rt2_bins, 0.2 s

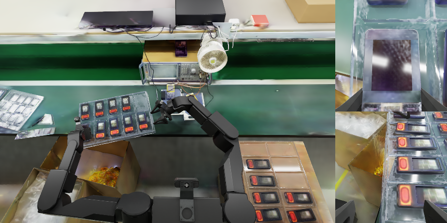R 489 163 899, -23 85 -48, 96 26 0, 70. L 445 581 788, 56 14 -82, 24 -97 0, 54. Camera -123 48 1860, 56 3 -83, 2 -100 -3

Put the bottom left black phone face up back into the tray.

0 128 128 128 128 128 128 77 127 128 124 128 128 128 148
